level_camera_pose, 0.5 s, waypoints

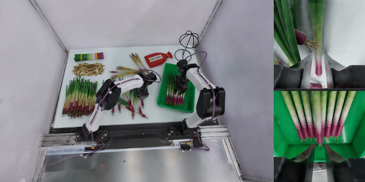R 275 871 432, 4 100 7, 97 -2 -25, 20. L 29 948 430, -5 99 15, 99 3 11, 25. Camera 963, -1 89 45, 100 1 0
R569718358504600507597498475020 L507737357495599515599503511025

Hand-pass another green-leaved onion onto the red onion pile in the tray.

R568715359503599512597500475019 L508737358497599516599501512024
